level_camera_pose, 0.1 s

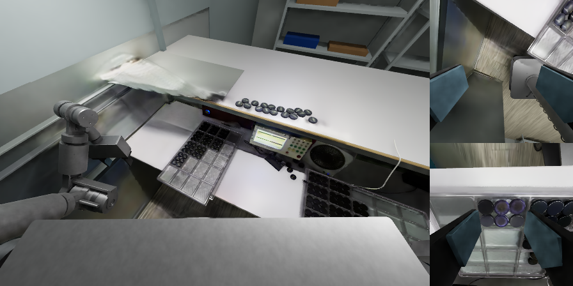R 717 666 -11, 0 100 0, -90 0 44, 52. L -412 549 324, 1 100 -1, 100 -1 2, 82. Base. Camera 752, 0 79 62, 100 0 0
R679666247500600500410500544052 L397637331501600499600499502082 B500500500

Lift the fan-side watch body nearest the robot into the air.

R680666247501600500410501544052
